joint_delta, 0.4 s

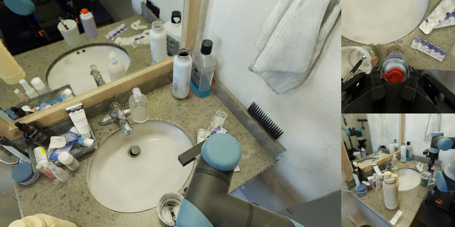R joints -236 -107 144 -128 -90 -56, 274 -165 122, 0 0 -100, 0 -100 0, 54. Camera 185 19 806, 45 -30 -84, -53 -85 2

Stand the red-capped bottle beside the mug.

R502505503491500502527
